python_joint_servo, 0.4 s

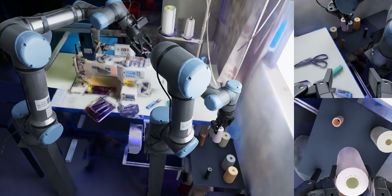R joints -142 -84 -144 -47 85 -77, 63 -660 209, -11 0 -99, 43 -90 -5, 42. L joints -124 -99 -88 -79 45 83, 290 -254 538, -35 -61 -71, -87 50 0, 55. Camera -722 -267 1242, 70 1 -71, 4 -100 2
right.servo_j([-2.471, -1.459, -2.515, -0.816, 1.490, -1.349])
right.gripper.move(0.042)
left.servo_j([-2.167, -1.726, -1.536, -1.370, 0.793, 1.448])
left.gripper.move(0.055)

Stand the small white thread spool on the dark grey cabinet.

right.servo_j([-2.573, -1.696, -2.480, -0.583, 1.529, -1.415])
right.gripper.move(0.002)
left.gripper.move(0.054)
